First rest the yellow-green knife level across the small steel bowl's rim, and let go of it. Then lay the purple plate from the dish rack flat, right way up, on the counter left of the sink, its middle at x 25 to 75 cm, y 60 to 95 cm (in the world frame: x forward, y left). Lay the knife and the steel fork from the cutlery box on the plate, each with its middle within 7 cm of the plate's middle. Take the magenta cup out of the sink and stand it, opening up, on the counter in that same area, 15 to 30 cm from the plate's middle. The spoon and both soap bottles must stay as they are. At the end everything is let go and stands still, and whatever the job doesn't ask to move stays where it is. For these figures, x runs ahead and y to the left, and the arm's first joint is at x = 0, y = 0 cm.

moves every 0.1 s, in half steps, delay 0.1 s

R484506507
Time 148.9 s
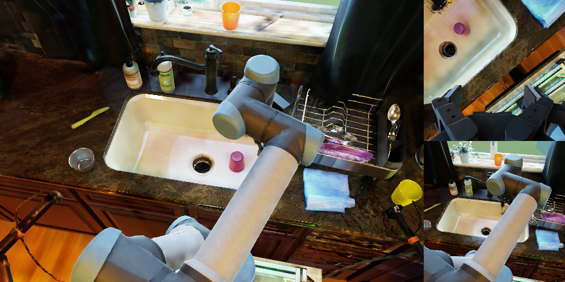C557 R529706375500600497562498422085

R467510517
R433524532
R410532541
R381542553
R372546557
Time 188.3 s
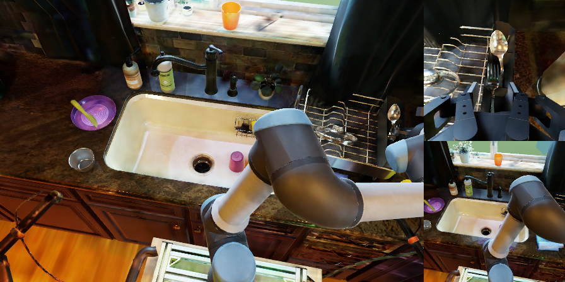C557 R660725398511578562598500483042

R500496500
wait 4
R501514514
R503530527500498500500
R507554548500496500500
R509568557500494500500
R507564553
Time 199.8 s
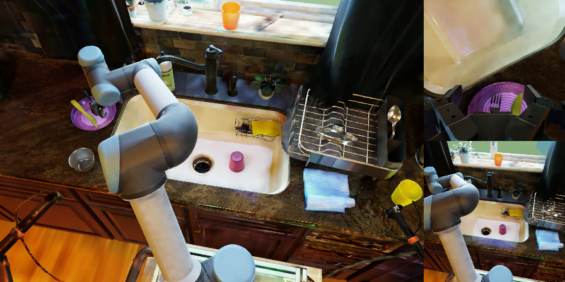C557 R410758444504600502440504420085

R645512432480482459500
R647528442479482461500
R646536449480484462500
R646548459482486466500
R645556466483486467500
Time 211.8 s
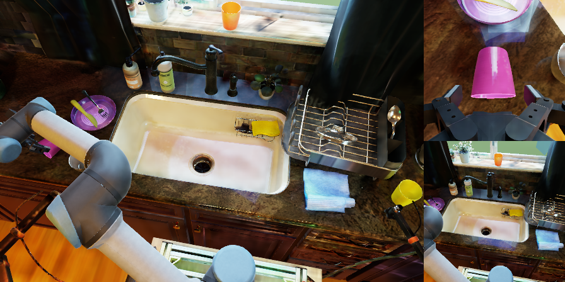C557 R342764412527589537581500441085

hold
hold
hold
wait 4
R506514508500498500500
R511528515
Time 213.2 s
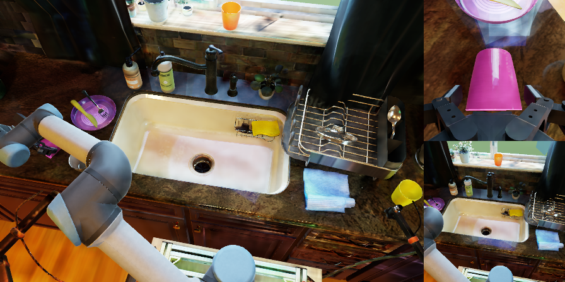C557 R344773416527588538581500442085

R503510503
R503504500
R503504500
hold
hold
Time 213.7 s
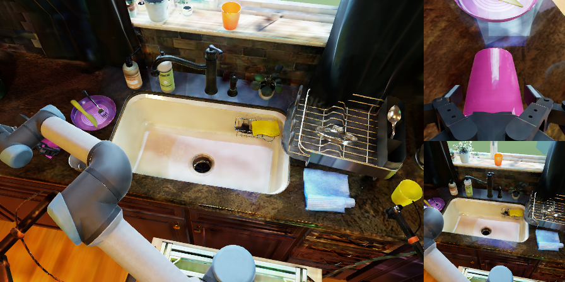C557 R345775417528588538581500442085

hold
R500498500500500500460
R500498500500500500460
R500498500500500500460
R500498500500500500460
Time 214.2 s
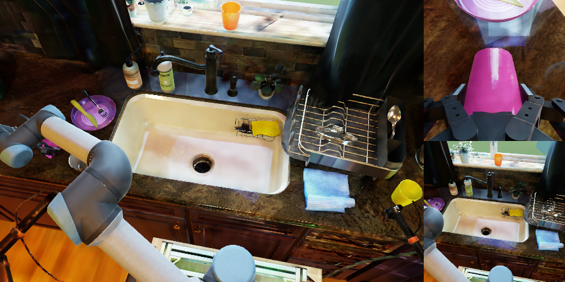C557 R345775417528588538581499442069

R500500500500500500460
R500500500500500500460
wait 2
R498490499492500506490
R498480499484500513490
R498460496466500524490
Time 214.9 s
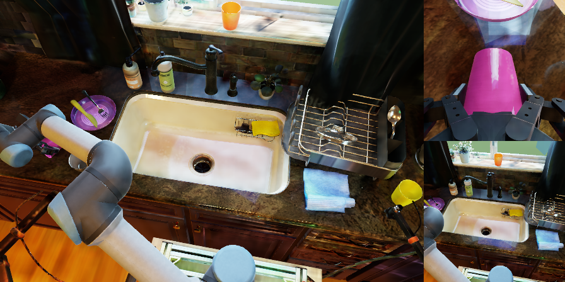C557 R345774417525591534581500442069

R498446496457500532490
R497442497448500540490
R496446499445500543490
R497462500442500543490
R499474502442500543490
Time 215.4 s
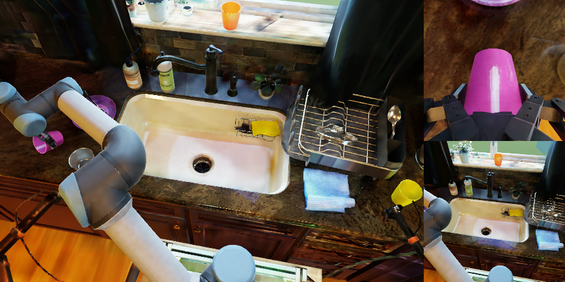C557 R345765416497600495582499442069

R497488503442500543490
R499496504442502543490
R499500504442502543490
R500502503442502543490
R500504503444500541490
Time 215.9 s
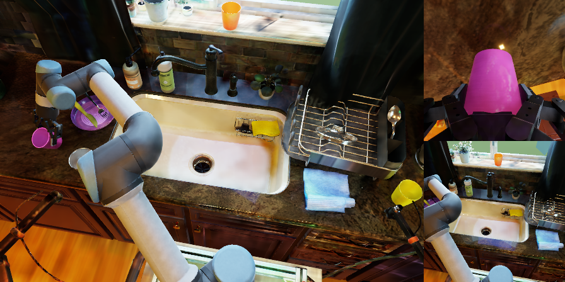C557 R345764417469584456581500442069

R500506506446500538490
R500516506464500527490
R499526504477500517490
R500530500492500506490
R499528502
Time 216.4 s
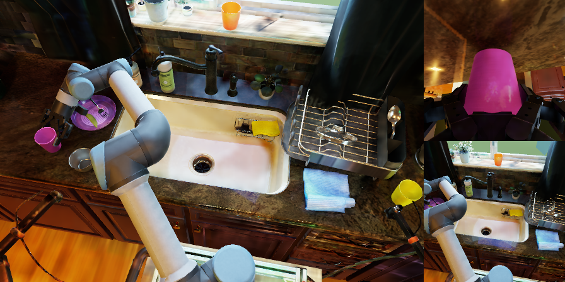C557 R345767417452557433581500442069

R498518499
R497508500
hold
hold
hold
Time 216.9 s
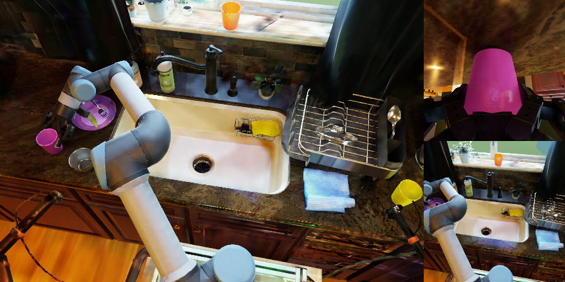C557 R345769417452557433581500442069

hold
R498502499500500500516
R500502500500500500516
R500502500500500500516
R498500499500500500513
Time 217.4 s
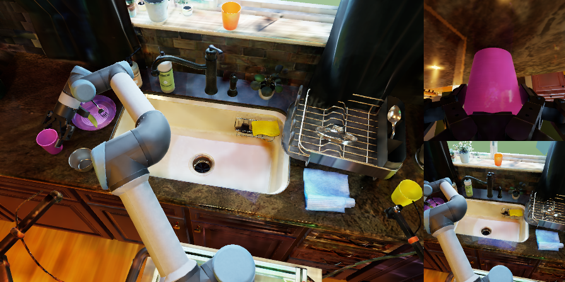C557 R345769417452557433581500442078

hold
hold
R509490511
R517480523
R533460544
R541448559504500498500
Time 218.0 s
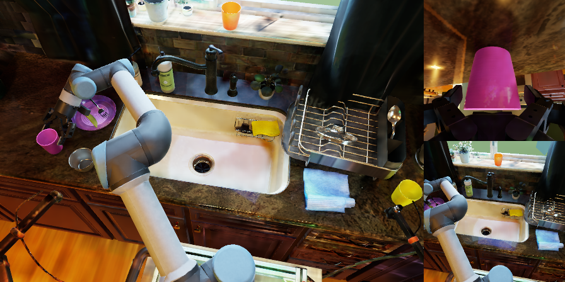C557 R347767420452557433581500442085

R543426560516500490500
R538414554527500481500
R527412536535500475500
R518414526538500474500
R509432511531500479500
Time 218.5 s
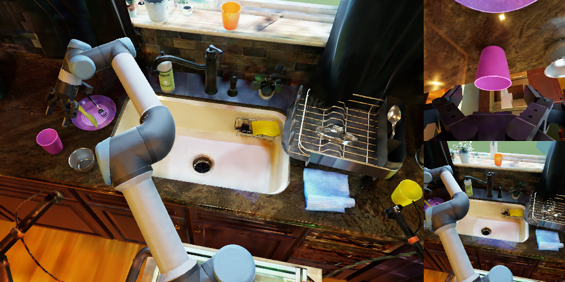C557 R355750431461574445581499442085

R506444508523500485500
R502466504511500493500
R499478502507500498500
R498486499
R500490500
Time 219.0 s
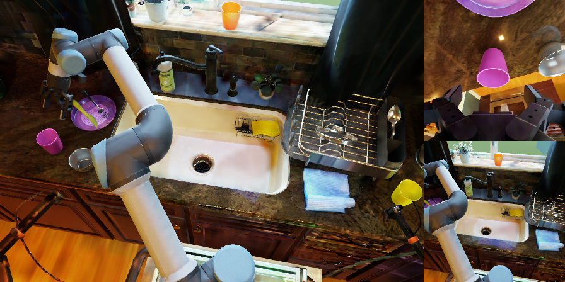C557 R356744432467582453581499442085

R500490500
R500490500
R501496498
R500496500
hold
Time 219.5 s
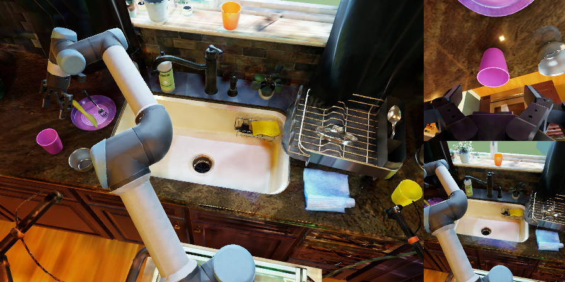C557 R356743432467582453581500442085

hold
hold
hold
hold
hold
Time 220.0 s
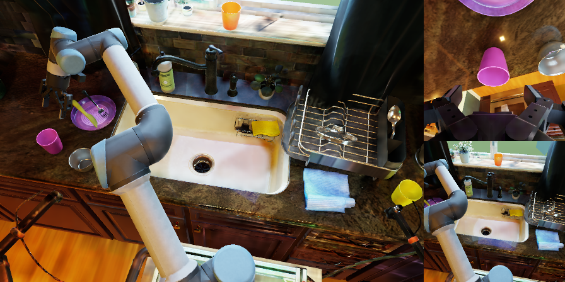C557 R356743432466582454581500442085

hold
hold
hold
hold
hold
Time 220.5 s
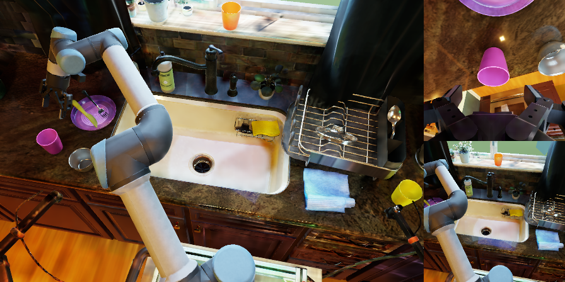C557 R356743432466582454581500442085

hold
hold
hold
hold
hold
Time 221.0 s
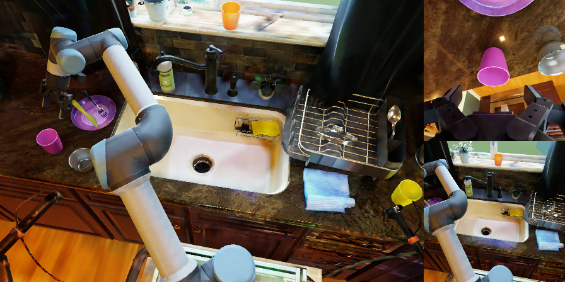C557 R356743432466582454581500442085

done
